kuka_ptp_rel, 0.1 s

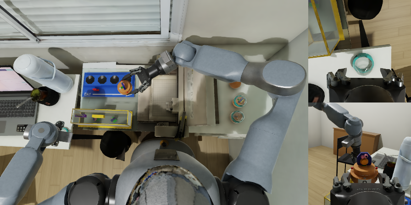R joints -144 -66 92 83 81 23 -52, 378 176 266, -42 87 -26, 88 45 11, 64. L joints 153 -28 -100 -126 32 8 71, 185 555 70, 5 34 -94, -99 17 0, 80. Camera 145 9 1002, 22 5 -97, 1 -100 -5

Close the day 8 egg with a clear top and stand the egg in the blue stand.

R: GRIP(23.1)
L: PTP_REL {A1 0.04, A2 0.14, A3 0.44, A4 0.27, A5 0.11, A6 0.10, A7 -0.41}
L: GRIP(80.0)
